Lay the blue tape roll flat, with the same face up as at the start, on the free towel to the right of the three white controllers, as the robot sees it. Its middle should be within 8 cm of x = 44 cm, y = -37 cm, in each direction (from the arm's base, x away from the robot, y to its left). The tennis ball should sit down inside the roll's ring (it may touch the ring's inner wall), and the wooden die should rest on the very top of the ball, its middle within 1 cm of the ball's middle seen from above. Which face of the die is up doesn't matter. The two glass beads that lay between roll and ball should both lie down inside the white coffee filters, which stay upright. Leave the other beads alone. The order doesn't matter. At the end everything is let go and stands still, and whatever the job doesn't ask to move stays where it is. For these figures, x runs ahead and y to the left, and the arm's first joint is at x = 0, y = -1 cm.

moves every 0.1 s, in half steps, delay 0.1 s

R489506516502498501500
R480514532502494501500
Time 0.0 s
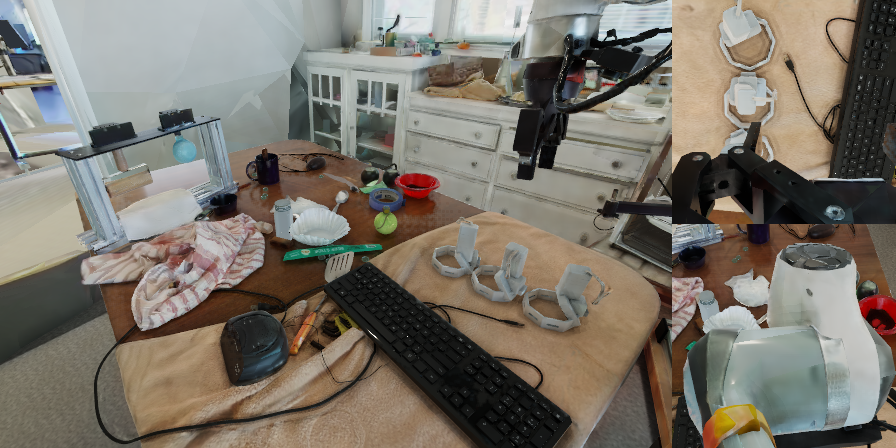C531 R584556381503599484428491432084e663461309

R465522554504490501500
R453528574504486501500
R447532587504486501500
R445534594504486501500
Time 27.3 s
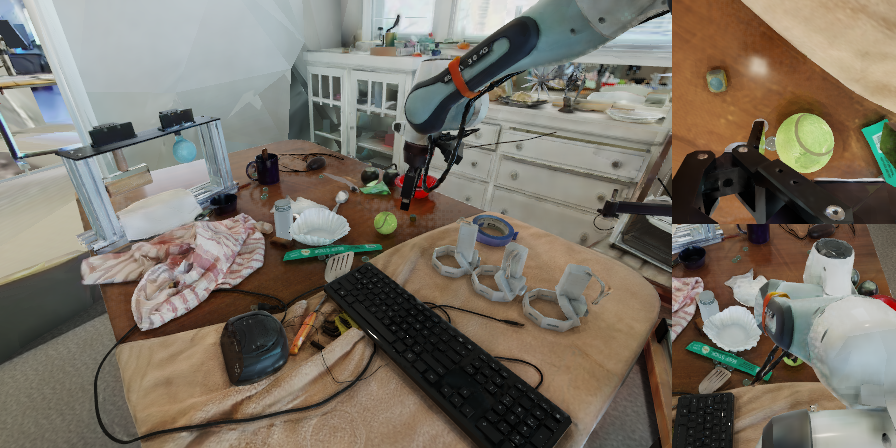C531 R547607455492600499465496406081e616493366

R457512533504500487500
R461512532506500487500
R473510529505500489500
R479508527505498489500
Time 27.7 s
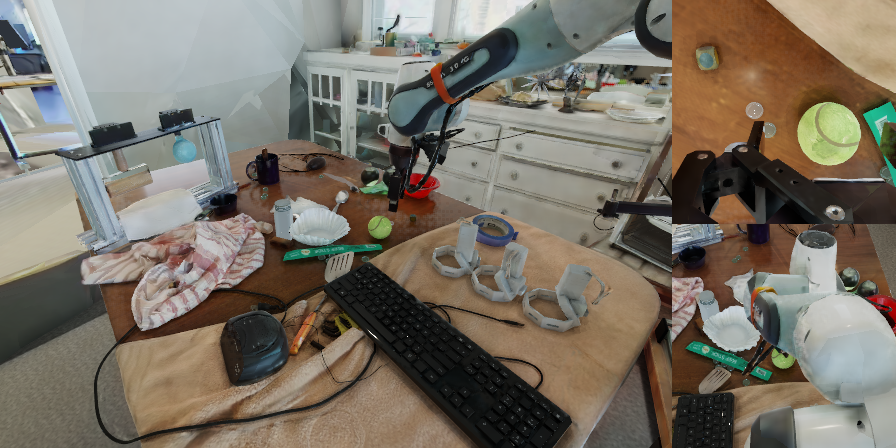C531 R541608456495600498465496407081e612498368

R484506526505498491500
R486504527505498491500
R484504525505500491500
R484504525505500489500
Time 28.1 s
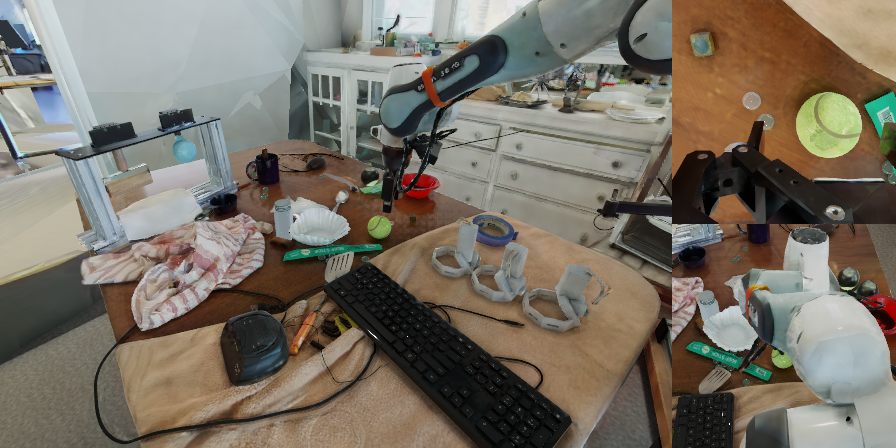C531 R538609457496600497465496406081e610502369

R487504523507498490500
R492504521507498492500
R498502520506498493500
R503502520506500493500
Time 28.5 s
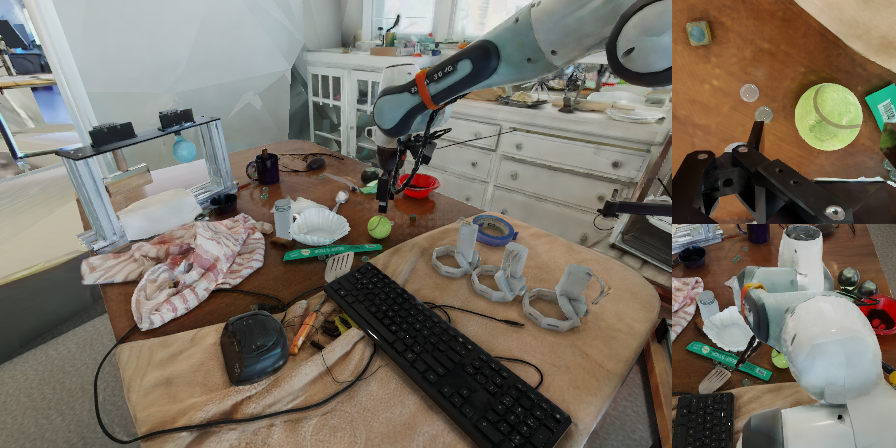C531 R536610457497600497465496406081e608504370

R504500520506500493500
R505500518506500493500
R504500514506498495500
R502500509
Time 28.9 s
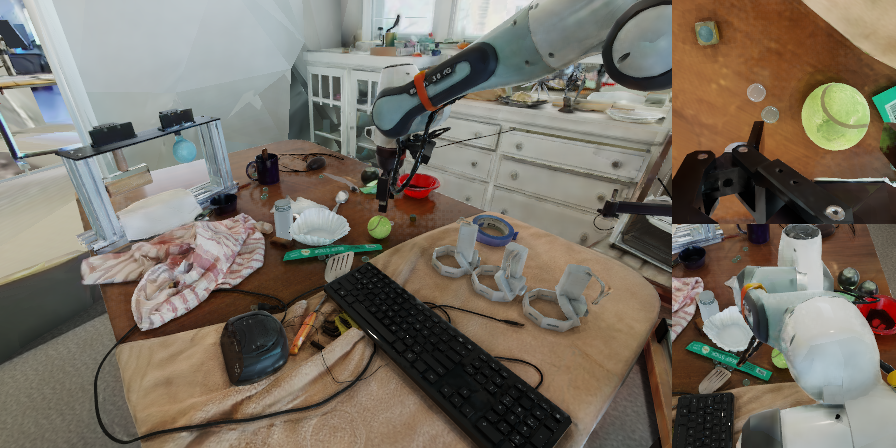C531 R537609459499600499465499406081e608505370

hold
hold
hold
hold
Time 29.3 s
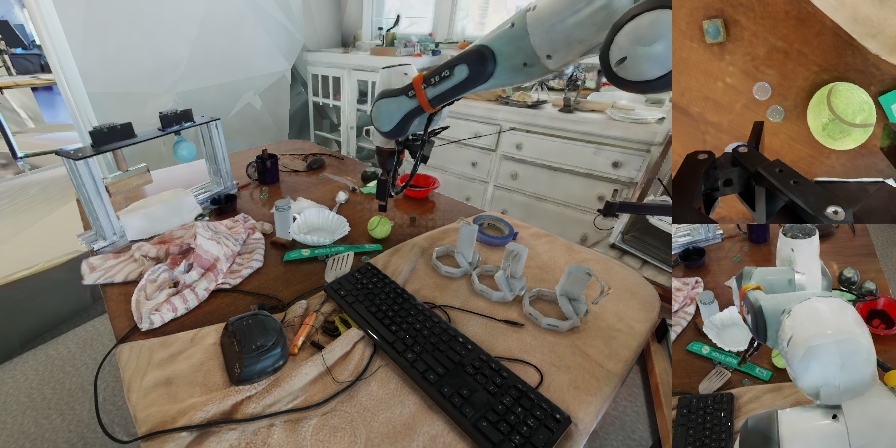C531 R537609460500600500466500406081e607506369

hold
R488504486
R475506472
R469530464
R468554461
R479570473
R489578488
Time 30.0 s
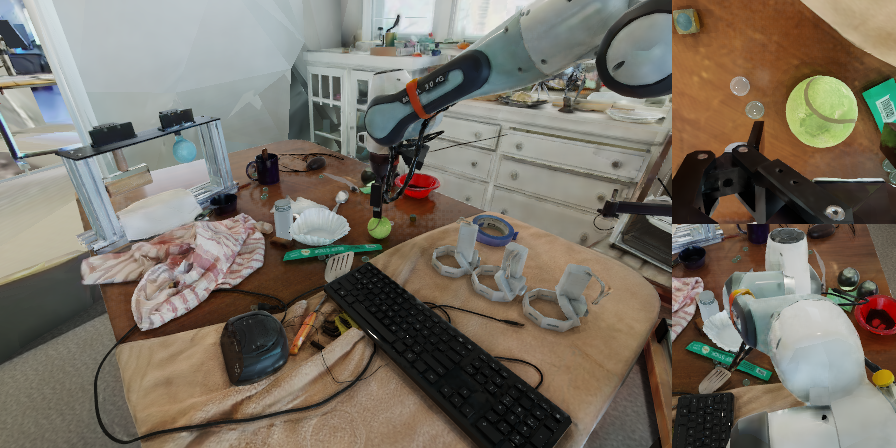C531 R532614454501600499466499406081e605508369

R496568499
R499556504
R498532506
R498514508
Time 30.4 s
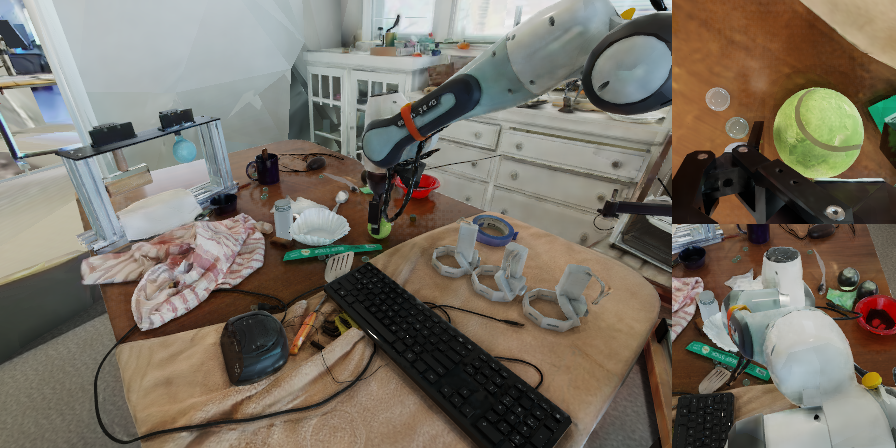C531 R532625453502600498466499406081e603512370

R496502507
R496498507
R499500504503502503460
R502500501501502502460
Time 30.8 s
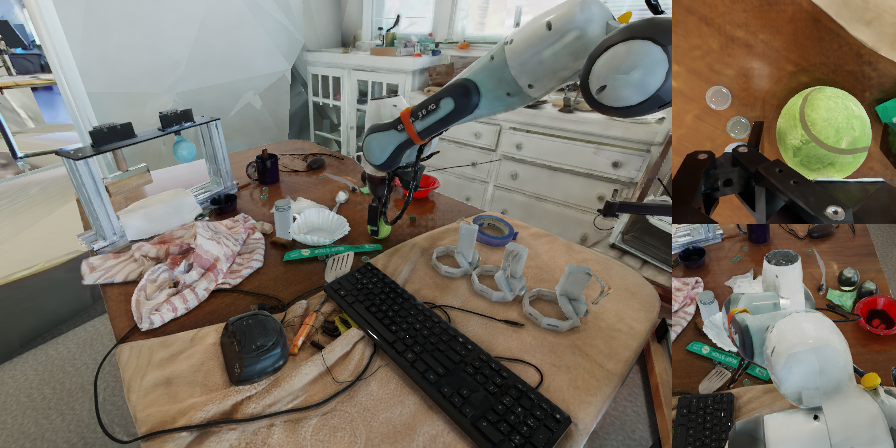C531 R531624454501600500465500406073e603512370

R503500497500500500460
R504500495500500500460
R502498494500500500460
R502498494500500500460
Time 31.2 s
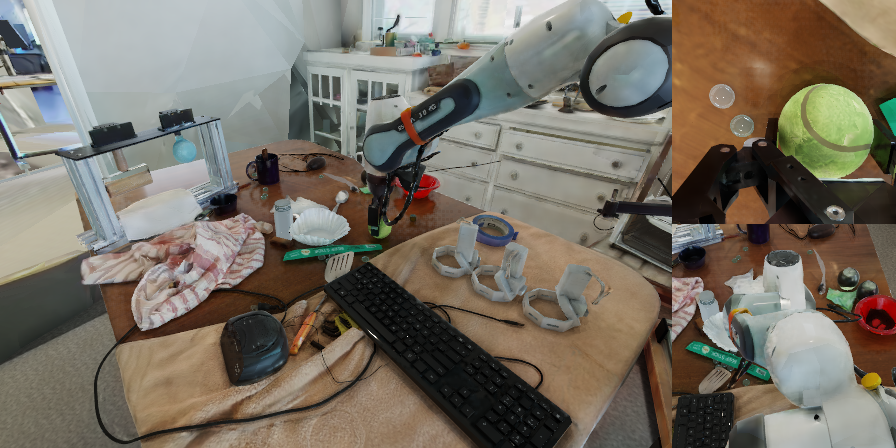C531 R531625455500600501465501406062e603512370

R502478494498500499460
R502458494
R514418496
R524382497
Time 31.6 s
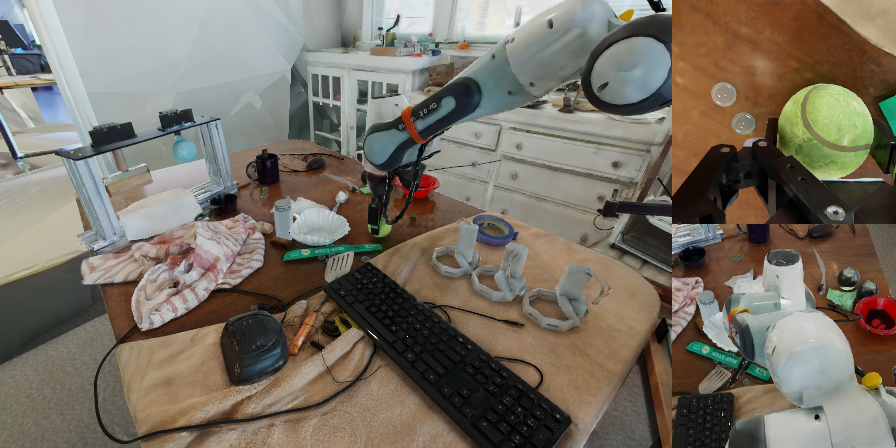C531 R531620455499600502465501406062e604508369

R556390496
R581410495
R600440494495498496490
R583466489495496496490
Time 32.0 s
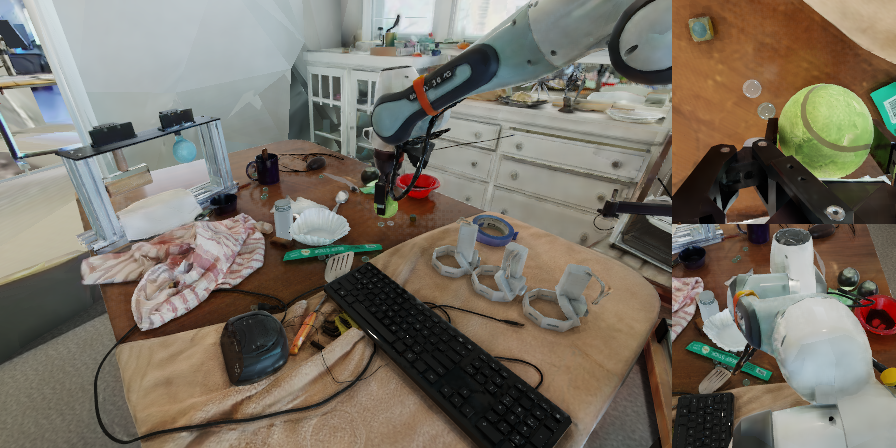C531 R539608457499600502463502407062e608501368

R583478489494496498490
R581482493496494499490
R588482497498494499490
R573482501
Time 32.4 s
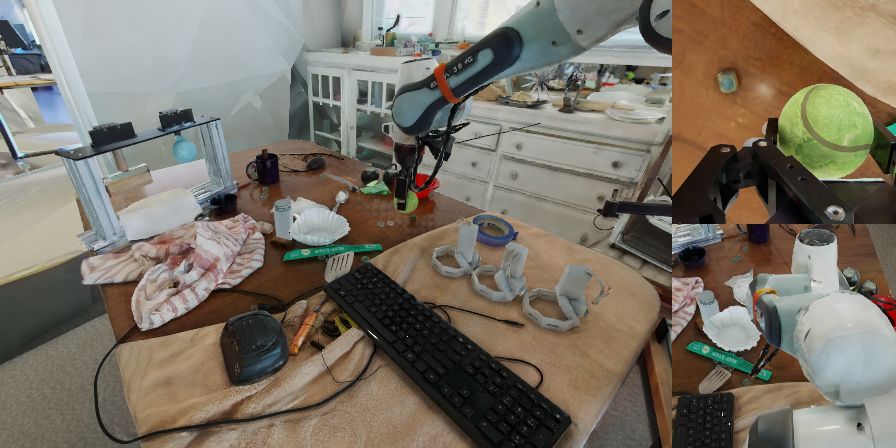C531 R552607457501600500463500407062e614494367

R576484497
R579484494
R588486493
R571486494
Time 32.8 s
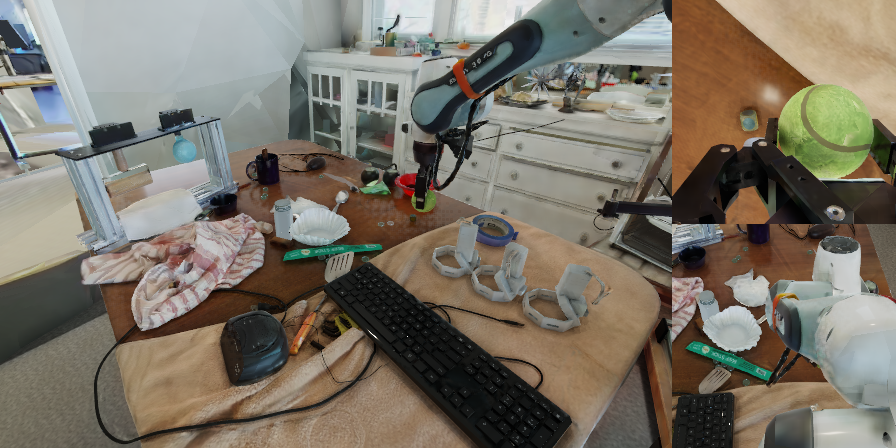C531 R564606457502600500463500407062e619490365

R574486491
R577488487501496504490
R586492486501496504490
R570490488
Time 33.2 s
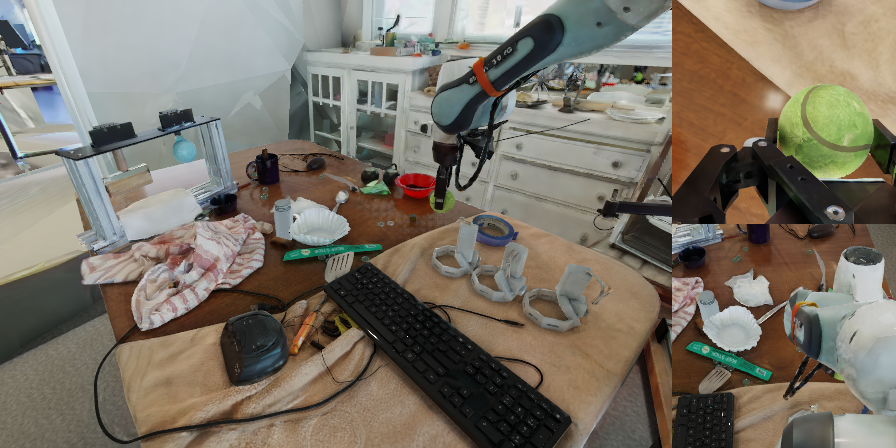C531 R576607456502600500464501407062e624485364

R571492486
R572492482
R579496480501496504490
R563492483
